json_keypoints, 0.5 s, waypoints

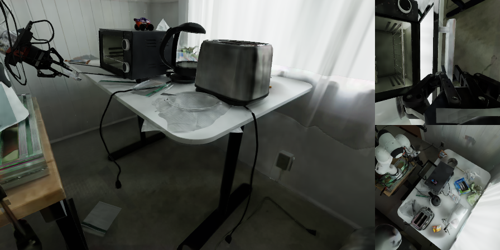R 217 307 38, 79 -16 -60, -61 -7 -79, 26. Camera 115 -648 236, 56 67 -49, 78 -63 2
{"arm": {"points": [122.6, 326.0, 109.9, 231.0, 308.9, 56.2, 203.2, 305.6, 20.4]}}

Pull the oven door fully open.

{"arm": {"points": [126.0, 343.0, 110.7, 235.6, 328.3, 58.7, 208.3, 326.8, 21.9]}}
